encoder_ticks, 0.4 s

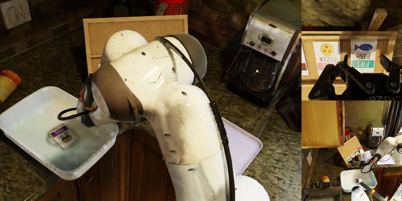R joints 47 32 -22 -124 17 206 3, 679 267 82, 78 16 -61, -19 98 1, 75. Camera -255 192 837, 73 -8 -68, -4 -100 8
2584,2412,1800,635,2247,4392,2087,75

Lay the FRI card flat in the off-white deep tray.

2589,2429,1793,654,2255,4393,2083,75
